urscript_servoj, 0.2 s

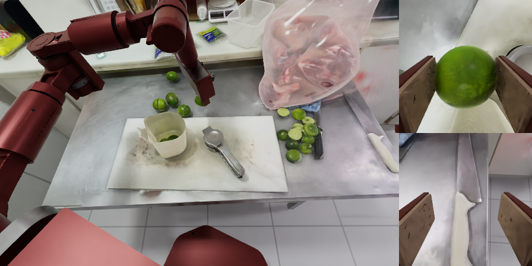R joints 157 -73 -89 -70 33 92 -29, 679 -341 119, 56 30 -77, 48 -88 0, 49. L joints -13 69 -6 -88 -85 88 -27, 552 243 157, 14 -9 -99, -62 -78 -2, 40. Base. Head 25 58. Camera 173 34 611, 46 30 -84, 42 -90 -9
servoj([2.7369, -1.2716, -1.5592, -1.2174, 0.5817, 1.6045, -0.5036]) # right
rq_move(87) # right
servoj([-0.2198, 1.1998, -0.1001, -1.5296, -1.4900, 1.5406, -0.4796]) # left
rq_move(116) # left
set_base([0.000, 0.000, 0.0000])
set_head([0.4411, 1.0125])

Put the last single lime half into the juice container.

rq_move(90) # right
servoj([-0.2511, 1.1299, -0.1341, -1.6661, -1.5718, 1.6478, -0.4645]) # left
rq_move(130) # left
set_base([0.000, 0.000, -0.0004])
set_head([0.4403, 1.0113])
